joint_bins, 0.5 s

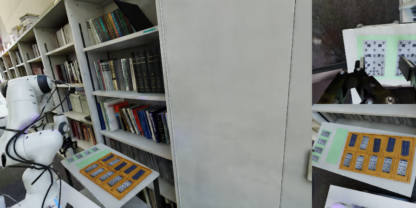R joints 57 27 -6 -129 12 161 147, 358 427 12, 3 8 -100, 96 -29 0, 60. Camera -245 -837 643, 81 53 -25, 52 -84 -12

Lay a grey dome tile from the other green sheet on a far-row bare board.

129 135 129 129 130 133 130 172
